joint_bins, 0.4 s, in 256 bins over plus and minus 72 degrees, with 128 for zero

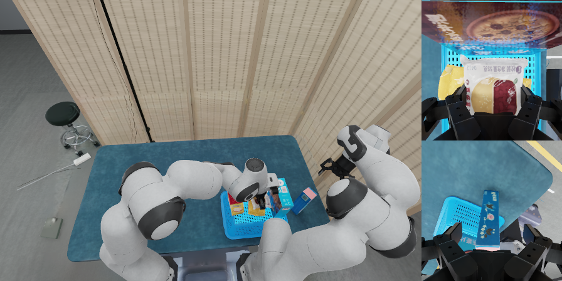R joints 81 -23 -123 -107 -11 92 -25, 335 -607 237, -26 39 -88, -83 -55 0, 85. L joints -28 12 -32 -129 -4 151 -14, 277 -272 169, -3 -25 -97, -100 -5 4, 66. Camera -127 -1 1154, 62 -3 -78, -3 -100 1

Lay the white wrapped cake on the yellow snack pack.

128 128 128 128 128 128 128 255 128 128 128 128 128 128 129 197
